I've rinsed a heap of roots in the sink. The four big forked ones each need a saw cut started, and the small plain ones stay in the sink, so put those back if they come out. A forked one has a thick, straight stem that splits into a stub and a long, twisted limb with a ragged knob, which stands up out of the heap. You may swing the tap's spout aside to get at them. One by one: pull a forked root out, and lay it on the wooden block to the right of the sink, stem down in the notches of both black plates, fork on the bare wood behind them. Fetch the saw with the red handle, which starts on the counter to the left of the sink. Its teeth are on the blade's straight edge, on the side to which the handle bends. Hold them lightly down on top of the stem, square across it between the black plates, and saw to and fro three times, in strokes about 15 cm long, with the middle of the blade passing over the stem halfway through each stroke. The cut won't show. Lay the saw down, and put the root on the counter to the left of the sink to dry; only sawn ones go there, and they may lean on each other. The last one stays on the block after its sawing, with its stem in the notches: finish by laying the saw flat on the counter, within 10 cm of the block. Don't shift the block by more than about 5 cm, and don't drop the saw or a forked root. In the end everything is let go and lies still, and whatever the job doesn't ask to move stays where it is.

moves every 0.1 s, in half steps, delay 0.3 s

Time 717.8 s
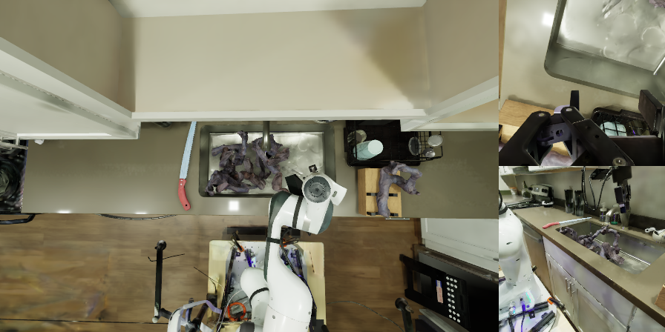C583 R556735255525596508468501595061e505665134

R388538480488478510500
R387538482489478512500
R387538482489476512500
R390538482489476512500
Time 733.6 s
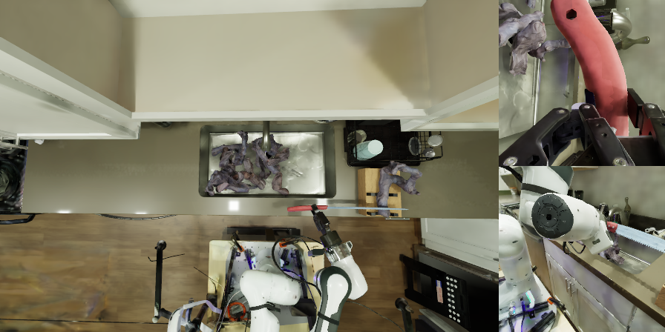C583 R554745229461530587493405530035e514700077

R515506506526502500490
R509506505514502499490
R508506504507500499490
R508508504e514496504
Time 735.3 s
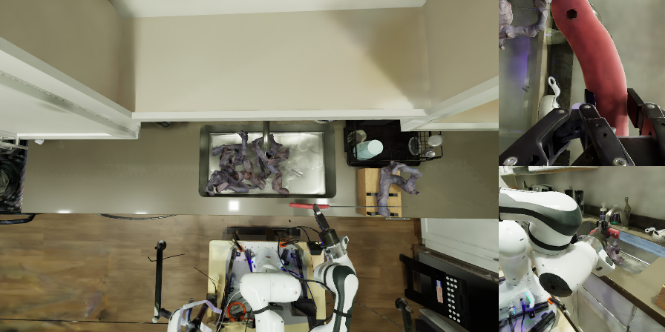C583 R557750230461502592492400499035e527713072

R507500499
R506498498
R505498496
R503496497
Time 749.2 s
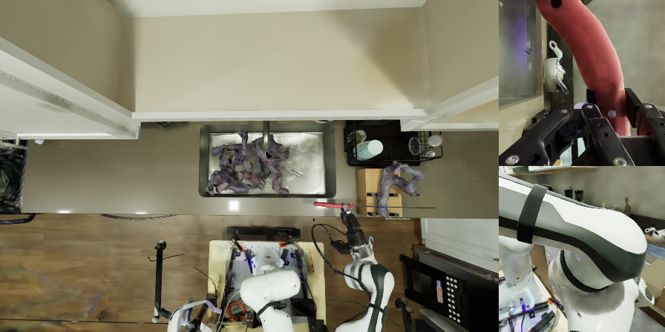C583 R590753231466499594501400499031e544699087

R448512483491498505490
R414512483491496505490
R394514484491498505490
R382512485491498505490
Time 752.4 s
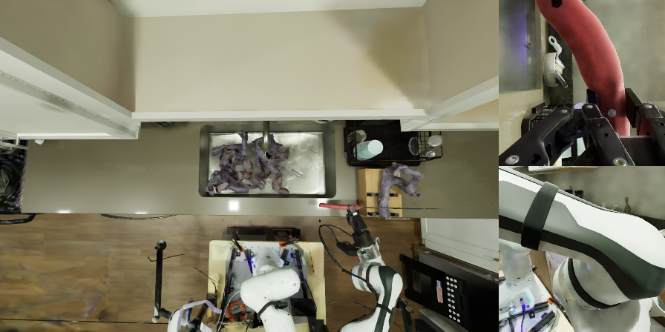C583 R593752229464498593501400499031e545697090

R388510496493504501490
R388508496493504501490
R391506496494504499490
R401504499496504501490
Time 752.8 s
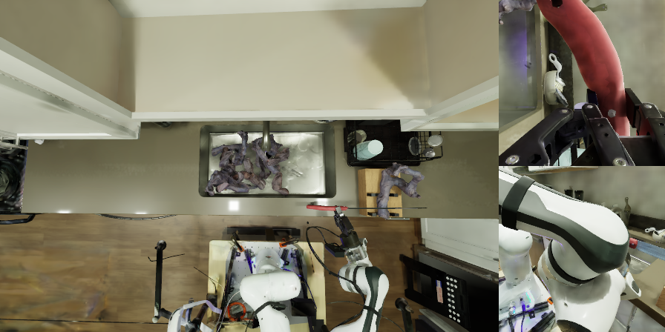C583 R579751228463499593503400500031e535694087

R410502501
R458504509
R501508514
R545510515e540496517
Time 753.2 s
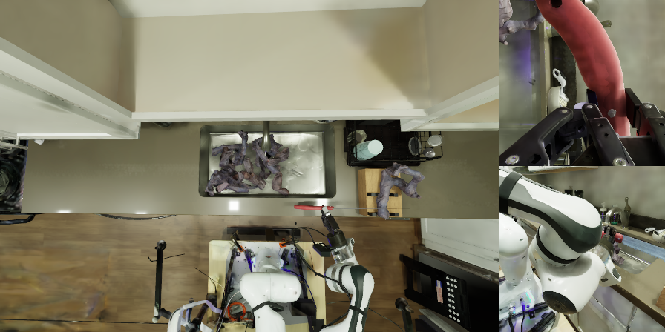C583 R565752228462501593503400502031e527693085

R574512515e560492529
R591514513
R597516508
R599514504
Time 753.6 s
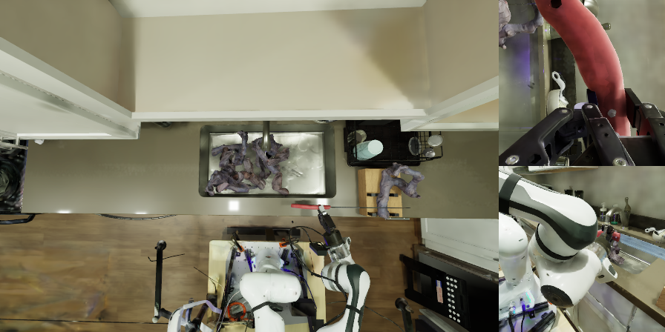C583 R564751229463500593503400501031e527693084

R597516498
R597516496
R596516494494498499490
R591516495494496502490
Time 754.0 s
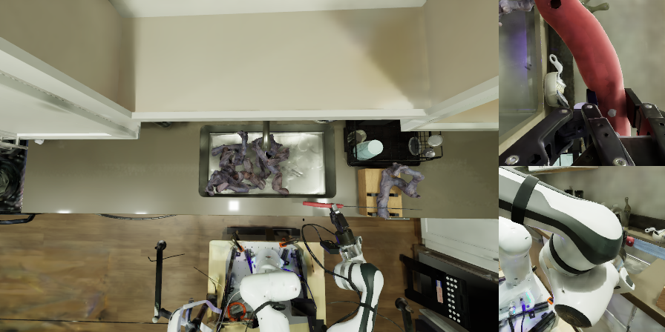C583 R578752231466499594503400500031e536693088

R582516493493496504490
R574514489493496504490
R517512486491496505490
R466510484491498505490
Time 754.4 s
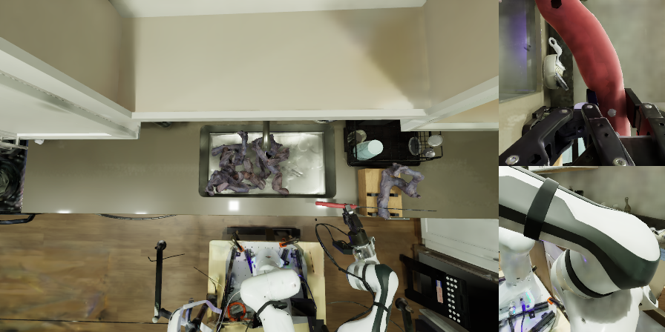C583 R593752230466498594502400499031e544694092

R435512484491496505490
R408512482491498505490
R392512485491498505490
R386514487491500505490
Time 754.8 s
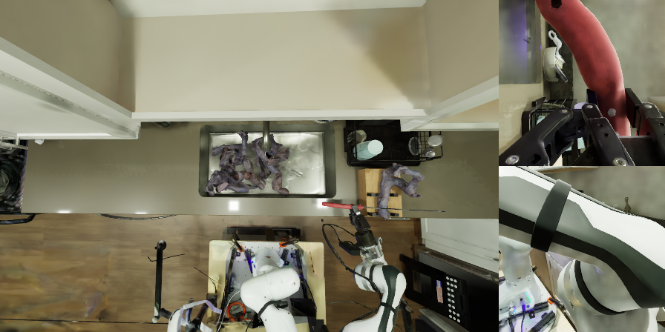C583 R598752230466498594501400499031e546695093

R384512491493502504490
R387512494493504504490
R390512495494504502490
R390510495493504501490
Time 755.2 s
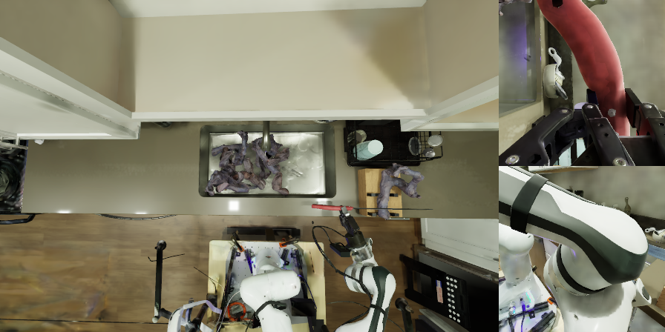C583 R585751228463498593502400499031e539692090

R395508495496504501490
R405504498496504501490
R419502496498506501490
R450470502498506501490
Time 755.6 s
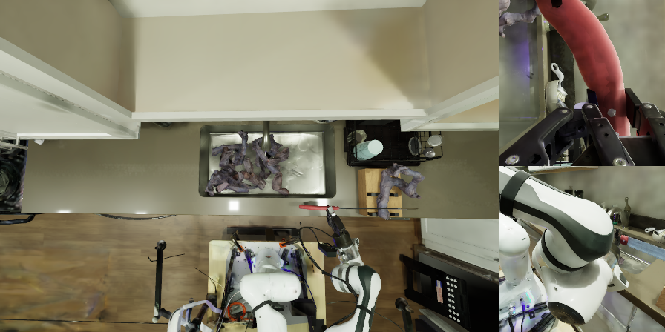C583 R570751228463500593503400501031e529690088

R475440507e439514475
R492444506e451510481
R497464503496506501490
R500488497495504504490
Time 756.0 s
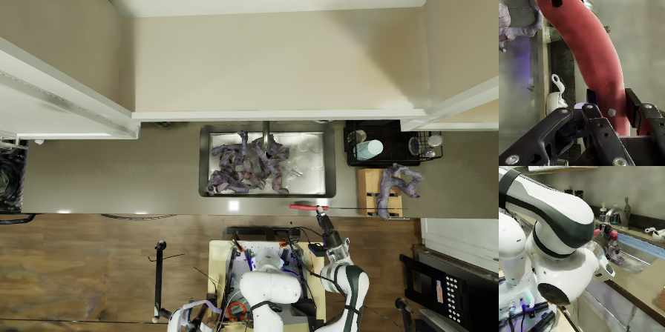C583 R560750228463500593503400501031e522690085

R499498496495504504490
R499500496495504504490
R499500496497504503490
hold
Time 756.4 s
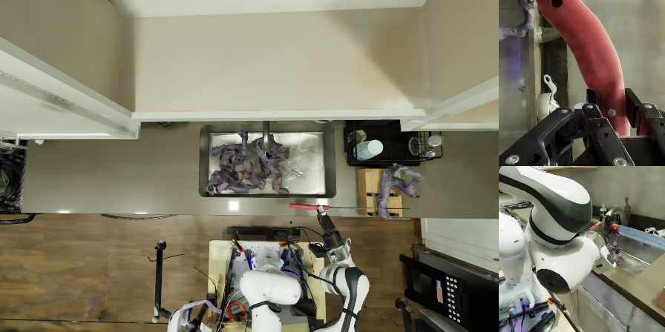C583 R560744230463500593502400501031e518690085

R496500495
R495502497
R494502499
R497502500
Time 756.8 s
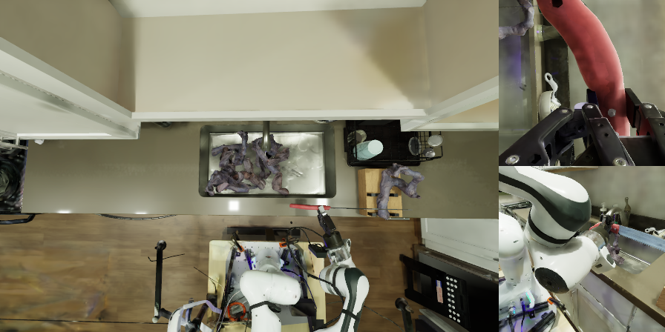C583 R560744229464500593503400502031e517691084

hold
hold
hold
R494488499486498499490
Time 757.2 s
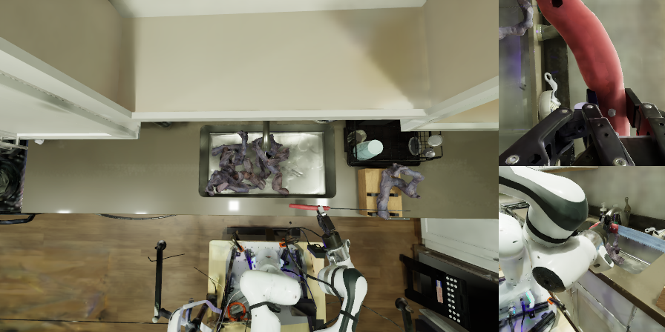C583 R560744229465500594504400502031e516692083

R490474498473498499490
R486474496460498499490
R484484493452500498490
R482496491448502499490
R478502492446500500490
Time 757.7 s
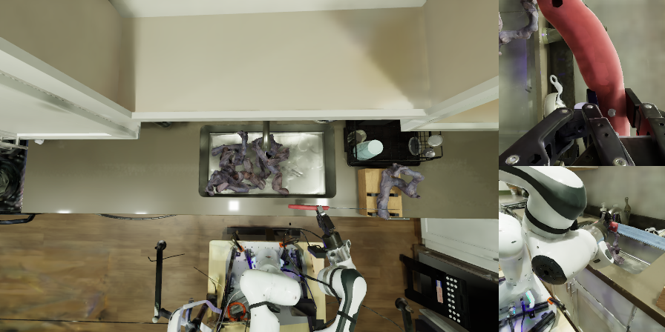C583 R558742229463507593503400509031e512691084

R468504495444500502490e420470547
R456500497444498502490e426474548
R442496498446498503490
R430492500446498503490
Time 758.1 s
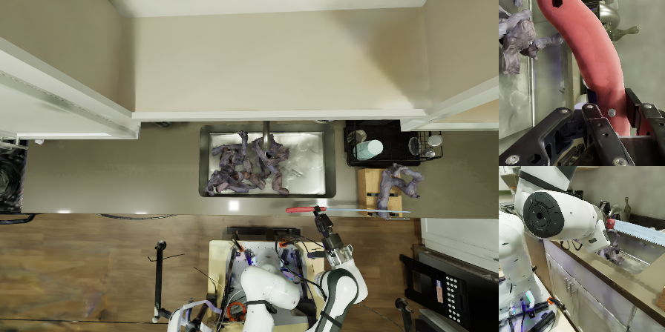C583 R555741228464532588502407535031e498687088

R420488501447500505490
R413486501450500505490
R409484502454500504490
R409484502455500505490
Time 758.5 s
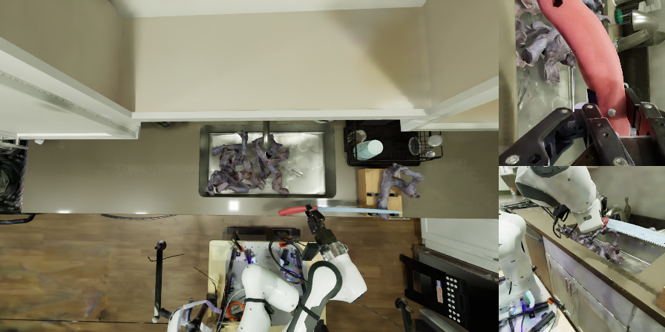C583 R545742228465556575502421561031e487685093

R409490502455498505490
R409496502453498505490
R417516503450498505490
R425534507448498506490
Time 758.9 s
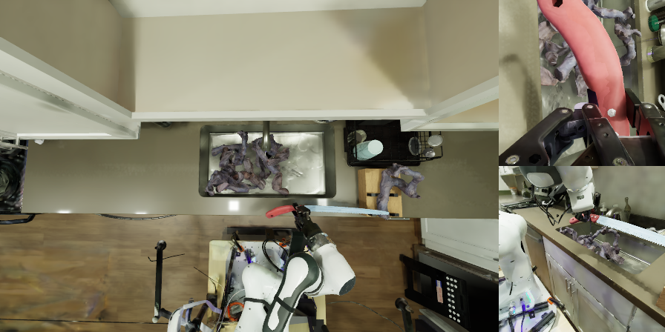C583 R531741228465572559504438578031e480686095

R442556508451498506490
R456572513452496508490
R470562514461494509490
R479566515464494509490
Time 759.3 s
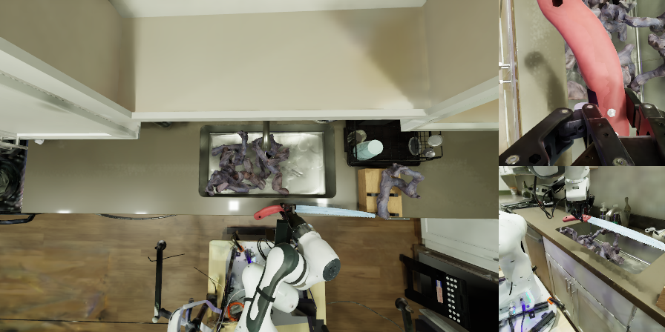C583 R519746227466584541506458591031e478685098

R484568515466494509490e544436595
R487574516468494508490
R491582518467496507490
R498586520468496505490
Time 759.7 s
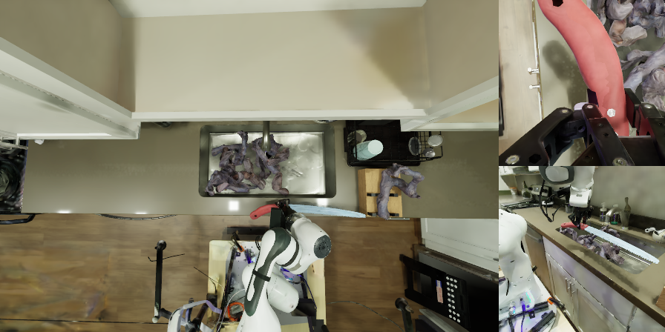C583 R515758227465591525507476597031e481679107

R498586520468496505490
R499588521475496507490
R498590523481496508490
R499568521488496507490
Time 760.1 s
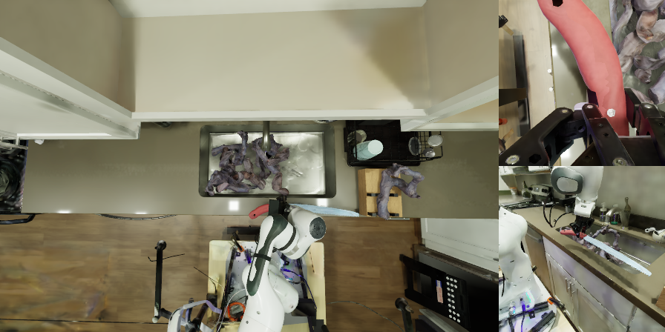C583 R514771226465593510507492599031e485672117

R498554520492496506490
R497542518497496505490
R495530517499496506490
R494522515499496506490
